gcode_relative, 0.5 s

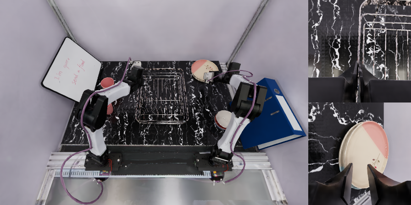R 541 -356 91, 61 59 -54, 69 -5 73, 28. L 483 127 108, 81 0 -59, 2 -100 3, 3. Camera -120 11 854, 51 1 -86, 0 -100 -1

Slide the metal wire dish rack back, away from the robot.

T1 G91 G1 X-19.0 Y3.2 Z53.2 A0.2 B0.1 C0.0 S84.0
T2 G91 G1 X50.6 Y22.2 Z-0.7 A0.1 B0.0 C0.0 S0.0
